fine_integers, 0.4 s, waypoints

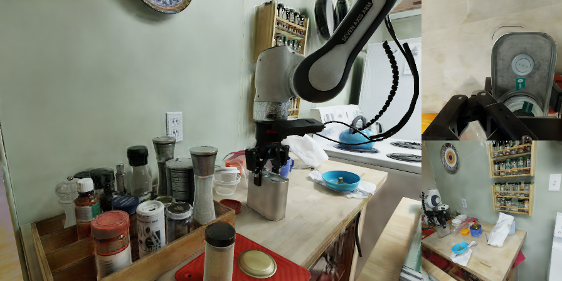R 383 267 89, -1 0 -100, 20 98 0, 61. Camera 56 772 321, 73 -65 -20, -67 -75 1
38290,26685,8894,-3182,-31172,-45,6098

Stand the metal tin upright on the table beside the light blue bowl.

36290,24449,14894,-3179,-31138,-71,2096
